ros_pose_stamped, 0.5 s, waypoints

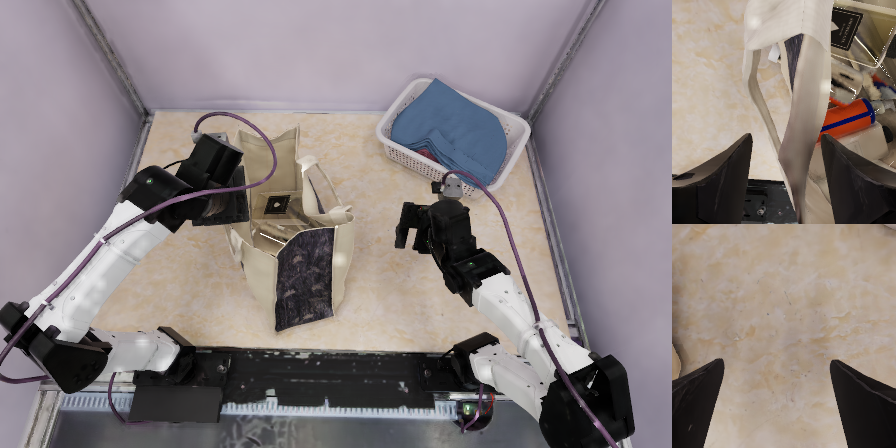R 285 -204 141, 81 15 -57, 5 -98 -19, 87. L 256 186 256, 59 2 -81, 9 -99 4, 55. Camera -159 -41 965, 48 2 -88, 2 -100 -1
right_pose: {position: {x: 0.2846, y: -0.2041, z: 0.1415}, orientation: {x: -0.885, y: 0.020, z: -0.456, w: 0.098}}
right_gripper: {position: 0.0870}
left_pose: {position: {x: 0.2558, y: 0.1864, z: 0.2563}, orientation: {x: 0.950, y: 0.050, z: 0.309, w: 0.003}}
left_gripper: {position: 0.0548}

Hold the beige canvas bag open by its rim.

left_pose: {position: {x: 0.2552, y: 0.1847, z: 0.2628}, orientation: {x: 0.945, y: 0.053, z: 0.322, w: 0.013}}
left_gripper: {position: 0.0538}
